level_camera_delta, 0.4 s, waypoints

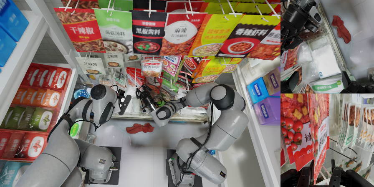R -4 944 549, -54 -24 81, -83 0 -55, 36. L -122 867 370, 14 95 26, -44 30 -85, 90. Camera 1277, 1 89 45, 100 -1 0

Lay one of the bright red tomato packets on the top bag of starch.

R502501508501504501464 L500500500500500500500
